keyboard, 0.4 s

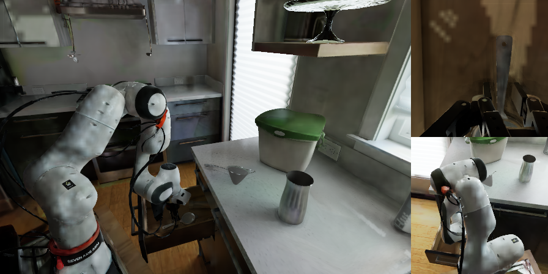R -164 839 728, 0 100 -1, -39 1 92, 31. Camera 546, 0 44 90, 100 1 0

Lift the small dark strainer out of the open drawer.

> a1 r19 s3 q1 x31
